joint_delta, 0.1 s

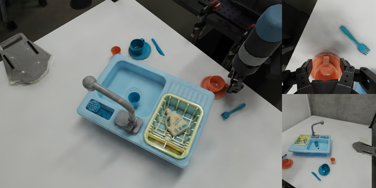R joints -177 -65 147 -172 -90 243, 329 150 66, 0 0 -100, 87 50 0, 57. Camera 795 203 685, -29 -34 -89, -74 67 -2

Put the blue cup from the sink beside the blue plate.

R486397492612500468500
